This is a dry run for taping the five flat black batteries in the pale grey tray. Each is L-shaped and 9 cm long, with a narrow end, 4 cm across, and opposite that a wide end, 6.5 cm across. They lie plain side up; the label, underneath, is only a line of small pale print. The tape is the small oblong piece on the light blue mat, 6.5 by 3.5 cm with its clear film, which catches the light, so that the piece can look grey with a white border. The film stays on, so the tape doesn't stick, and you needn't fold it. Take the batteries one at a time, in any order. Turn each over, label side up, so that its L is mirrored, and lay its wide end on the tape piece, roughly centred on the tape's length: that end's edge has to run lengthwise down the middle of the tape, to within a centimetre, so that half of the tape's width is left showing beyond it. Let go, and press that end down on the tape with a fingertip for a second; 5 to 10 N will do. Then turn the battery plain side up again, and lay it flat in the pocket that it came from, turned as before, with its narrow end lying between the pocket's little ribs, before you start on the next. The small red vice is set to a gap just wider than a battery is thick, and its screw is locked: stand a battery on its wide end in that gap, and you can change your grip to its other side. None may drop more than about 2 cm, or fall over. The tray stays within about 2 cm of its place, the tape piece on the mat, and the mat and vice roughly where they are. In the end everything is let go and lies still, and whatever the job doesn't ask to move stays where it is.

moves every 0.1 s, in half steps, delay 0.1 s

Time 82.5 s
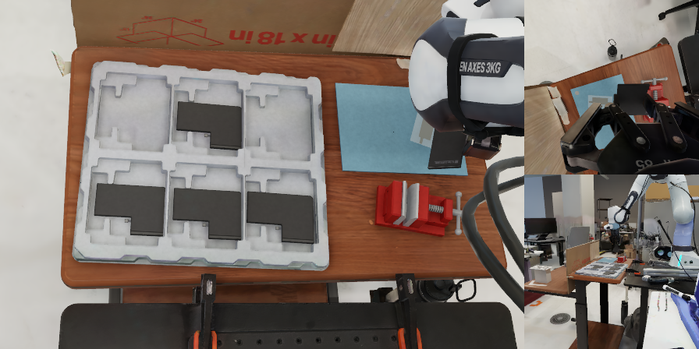C564 R603682351519598496474501403044e567547263

R538556574521500557490
R541568577521500557490
R536574570519500556490
R528574564517500555490
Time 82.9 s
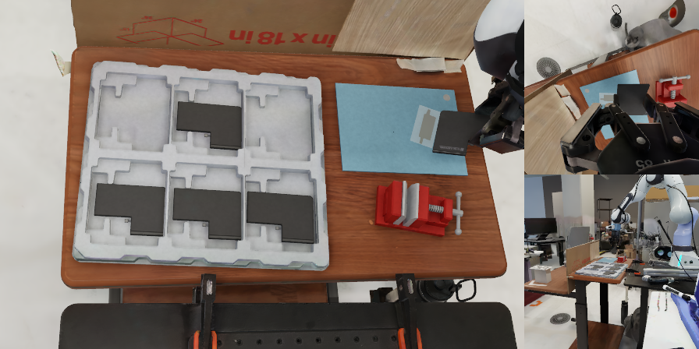C564 R608689358490599503472500404044e579554267

R517554552515500542490
R508546547516500544490
R502538542516500544490
R498524537515500535490
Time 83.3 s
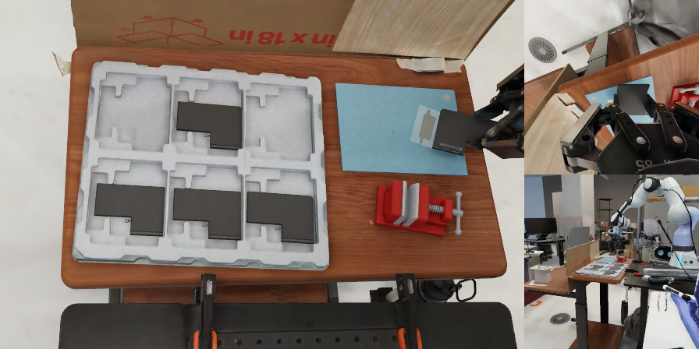C564 R612699362468594509469498405044e592564270

R502524530515500532490
R500524526513500528490
R497516523511500522490
R498518522510498513490
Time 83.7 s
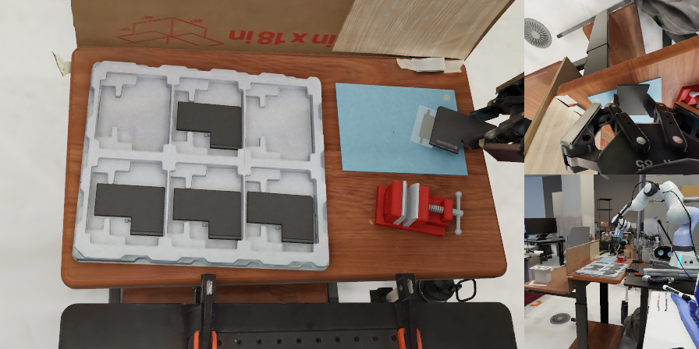C564 R612702363454588513468497405044e599571271

R498516519509498508490
R495512516508498506490
R495514516507498503490
R497516513507498503490
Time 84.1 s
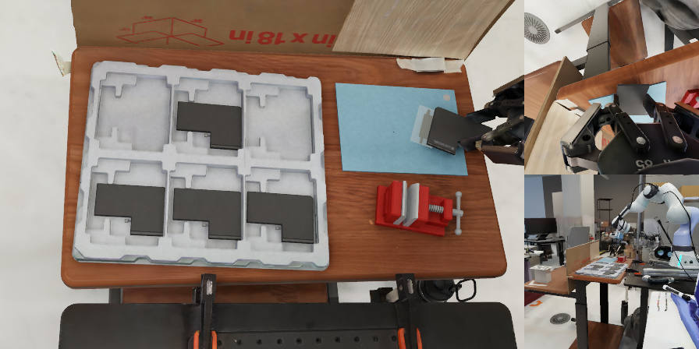C564 R612705364451586514468497405044e602574271

R500514513507498503490
R500512513507498503490
R502510514507498501490
R502506514507498501490
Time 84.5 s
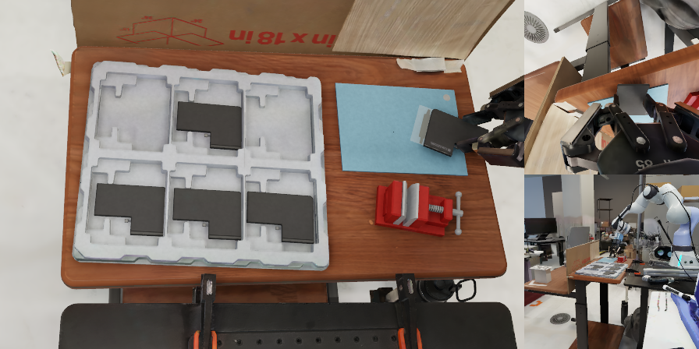C564 R611707364450586513468497405044e602575272

R501504511507498501490
R501502511507498501490
R501502511507498501490
R501502511507498501490
R502504510
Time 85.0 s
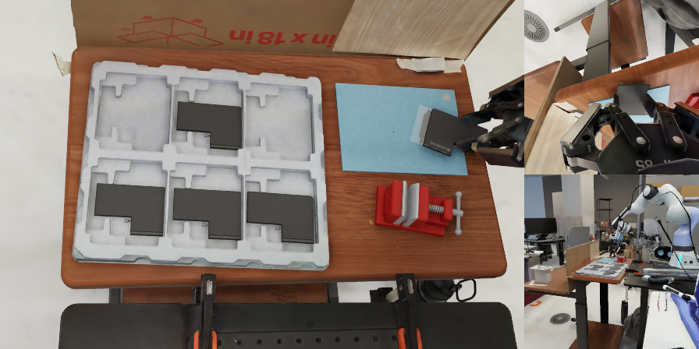C564 R611707365450585515469498405044e603576272

R502504507
R503504503
R504504501
R504504501
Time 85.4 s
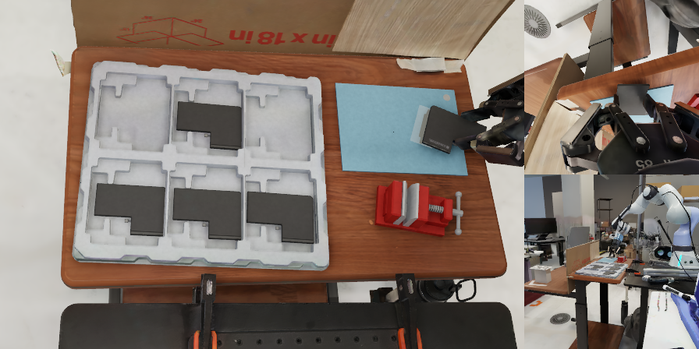C564 R611707366449584516469499405044e603576272

R503502503
hold
hold
hold
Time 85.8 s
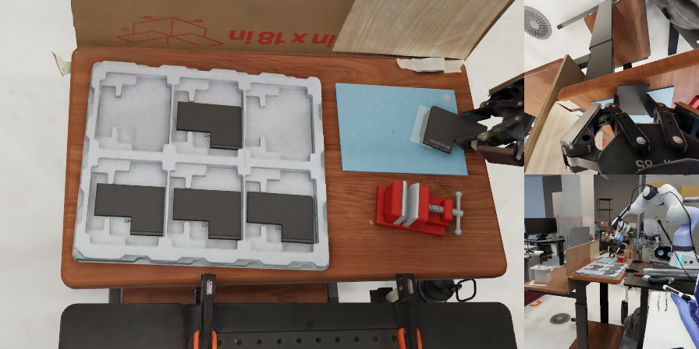C564 R611707366450585516470500405044e602576273

hold
hold
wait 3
R498498499500502500514
R498498499500502500514
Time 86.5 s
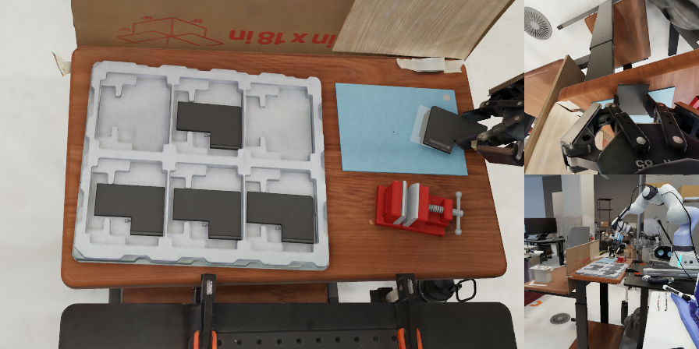C564 R612708366450585516470500405044e602577273

R498494499500500500514
R498488496499500502507
R498474496
R498460496
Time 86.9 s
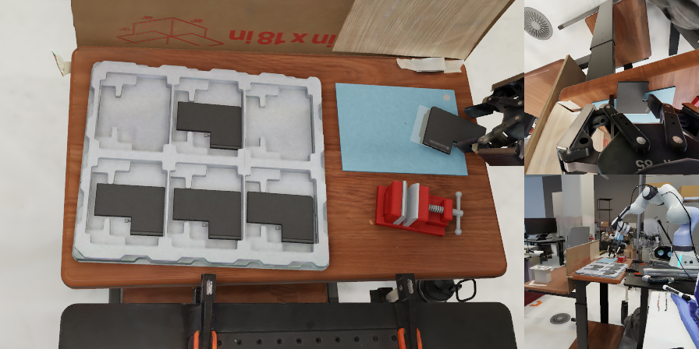C564 R612707366450585516469500405058e602576273

R486462502
R474468507497500500500
R456480513
R445488517494498501500
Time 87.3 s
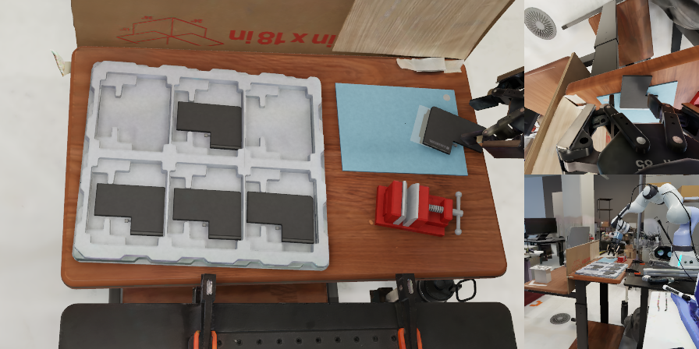C564 R611704369451585517469501405057e601575273

R445494517
R453496517
R466498514497502497500
R480498509
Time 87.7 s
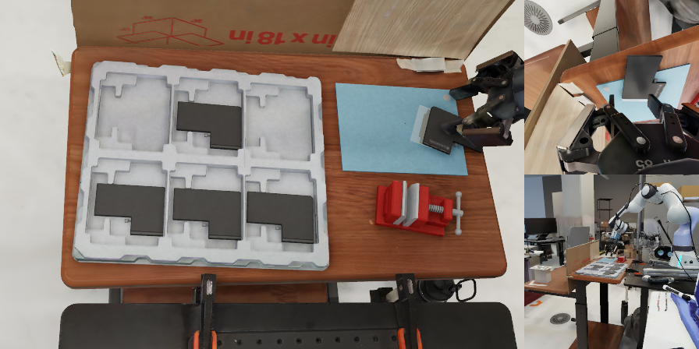C564 R604704372450585515471500404057e598575275

R484500507
R485502506
R483502505
R481504508
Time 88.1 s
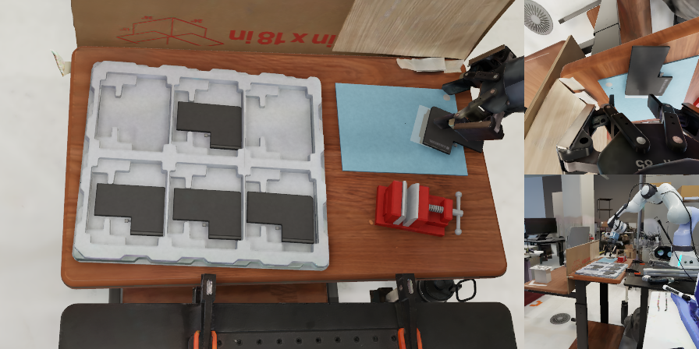C564 R602704373451586515470500405057e597575276

R481506508497502497500
R486506504
R490506502
R496506499
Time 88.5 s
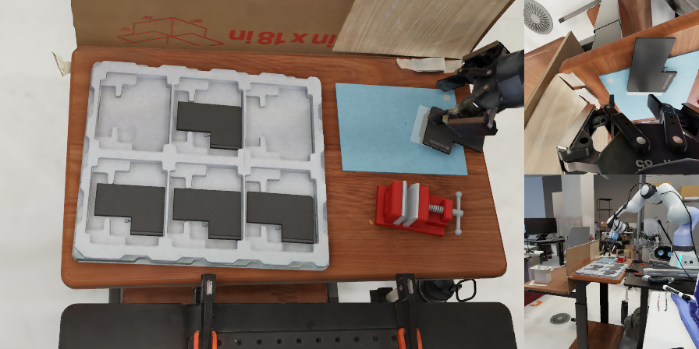C564 R600704375452586515470500405057e596575277

R500506497
R501506496
R501506496
R501506496
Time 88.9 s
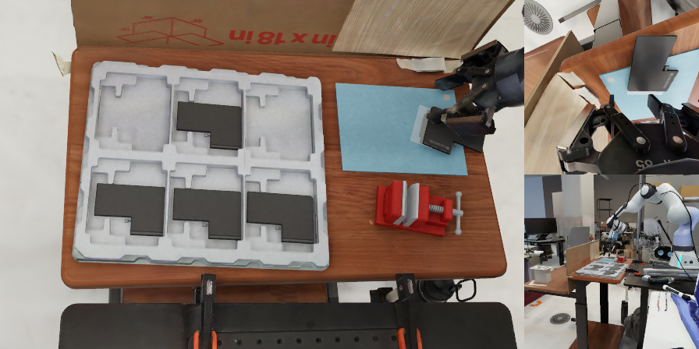C564 R600704375452586515470500405057e596575277

R500506497
R500504497
R500502497
hold
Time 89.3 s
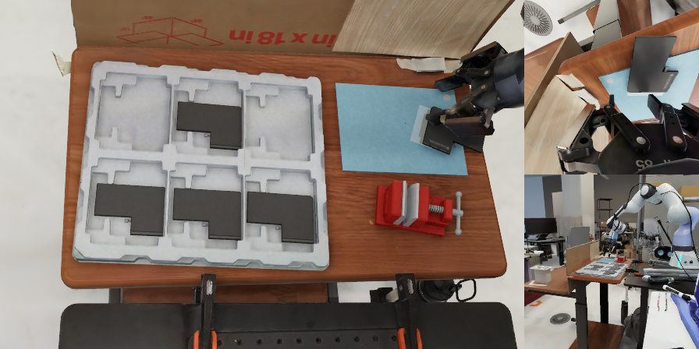C564 R600705375452586515469499405057e596575277

hold
hold
hold
hold
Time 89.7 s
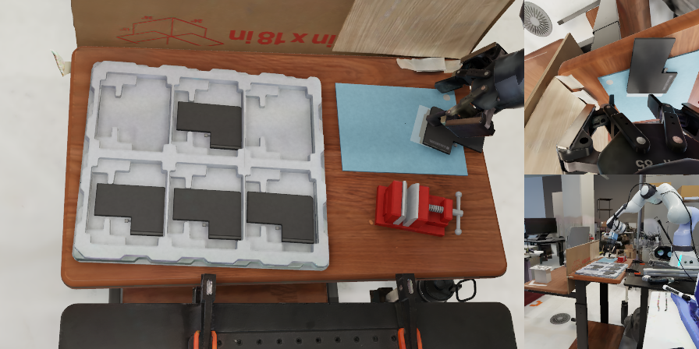C564 R600705374452587515469499405057e596575277

R502502501
R506506499
R507512501
R506518499
R507522498
R505524497
R505522497
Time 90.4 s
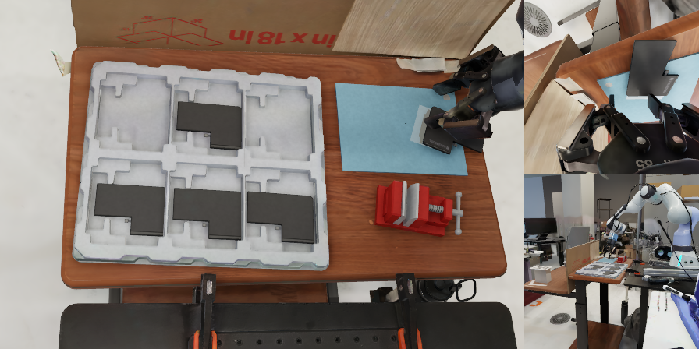C564 R600707374453587514469499405057e596576277

R507522495
R506526492
R506526492
R506526492
R506526492
R506526492
R506526492
R506526492
R506526492
R506526492
R506526492
R506526492
R506526492
R506526492
R506526492
R506526492
R506526492
R504492495
R501460498
R504460495
R509462492
R525468479502498504500
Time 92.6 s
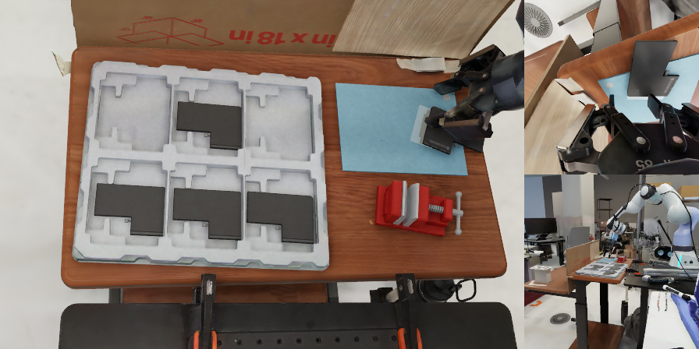C564 R600705375453587515469500405057e597576277

R539476464501498506500
R550482453501498508500
R550482450501496508500
R542484454501496508500
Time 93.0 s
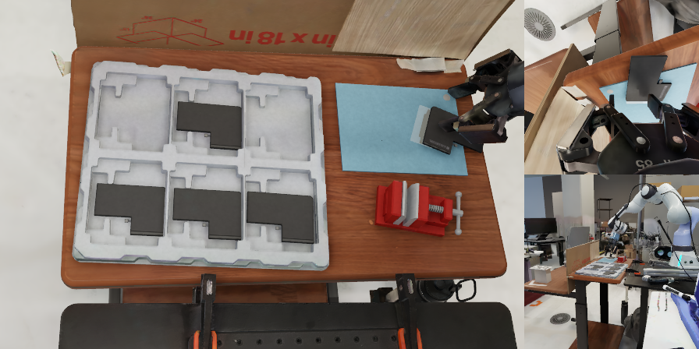C564 R606705372453587516467500406057e598575275

R523482468502494507500
R513484474501494506500
R508484478501494506500
R501490483501494506500
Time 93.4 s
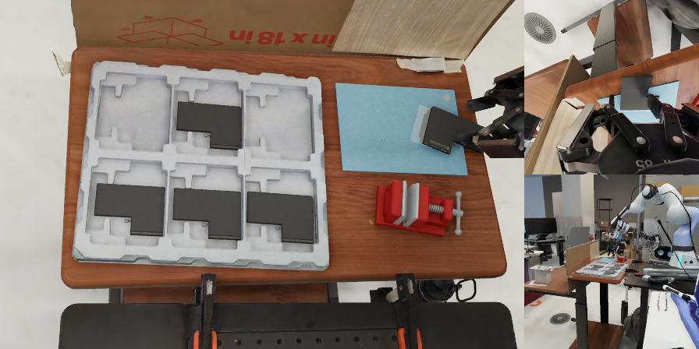C564 R612706368452586517467500406057e601575273

R500494484501494506500
R497498488502494507500
R496504489502494507500
R498506490502494507500
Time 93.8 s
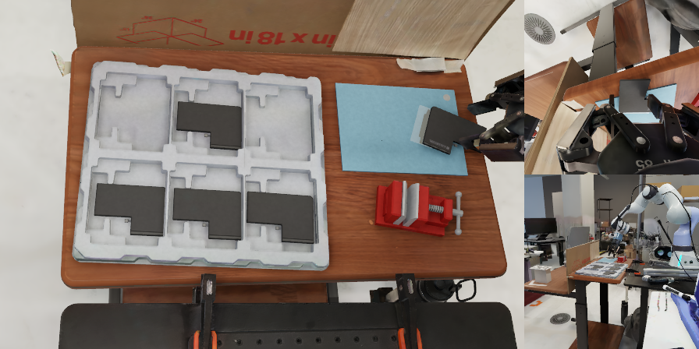C564 R612707367452586516467500406057e601576273

R498504493502494507500
R500500497502496504500
R500496500502496504500
R500494500502496504500
